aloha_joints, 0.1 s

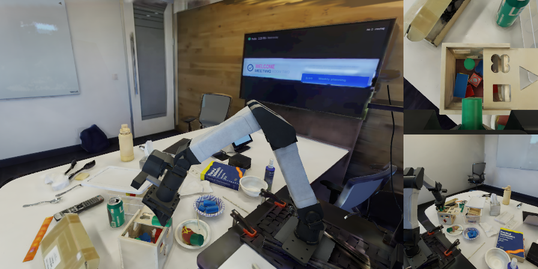R joints 41 118 82 -29 4 7, 339 286 192, 36 24 -90, 55 -83 0, 27. Camera -91 567 678, 66 -67 -34, -70 -71 4
[0.713, 2.064, 1.436, -0.500, 0.061, 0.114, 0.37]

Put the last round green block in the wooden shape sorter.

[0.715, 2.059, 1.474, -0.504, 0.054, 0.108, 0.28]
